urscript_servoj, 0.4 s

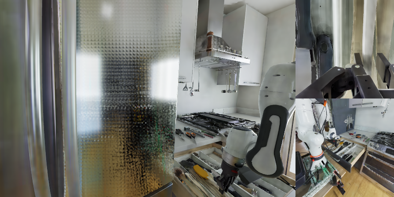R joints 20 8 2 -166 -4 183 21, 341 151 -87, 12 6 -99, -7 100 6, 25. Camera -46 730 429, 93 -35 -9, -35 -94 3
servoj([0.3547, 0.1334, 0.0378, -2.8930, -0.0682, 3.1898, 0.3726])
rq_move(182)

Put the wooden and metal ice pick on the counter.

servoj([0.3814, 0.1332, 0.0176, -2.8887, -0.0662, 3.1753, 0.3778])
rq_move(185)
